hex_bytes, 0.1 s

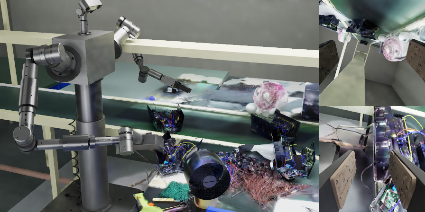R -18 766 1527, 39 60 70, 92 -22 -33, 37. L 171 675 2124, 88 35 -32, 22 30 93, 78. Camera 857, 0 34 94, 100 0 0

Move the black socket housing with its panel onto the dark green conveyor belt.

8077FD8078008008008A3800800800800800800000
